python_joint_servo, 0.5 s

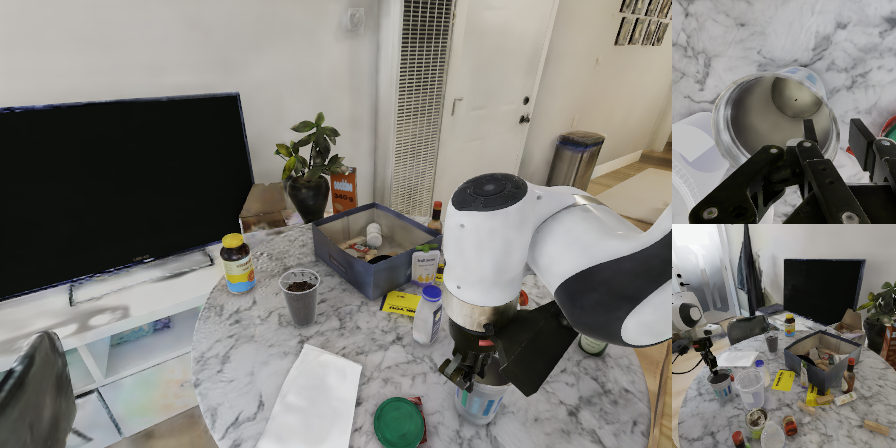R joints 36 12 -5 -144 -18 149 54, 373 204 124, -3 -20 -98, 11 97 -20, 30. Camera 264 596 583, 65 -61 -46, -69 -72 -2
arm.servo_j([0.636, 0.207, -0.093, -2.520, -0.312, 2.604, 0.934])
arm.gripper.move(0.030)

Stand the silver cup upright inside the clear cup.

arm.servo_j([0.634, 0.230, -0.093, -2.507, -0.320, 2.614, 0.939])
arm.gripper.move(0.000)
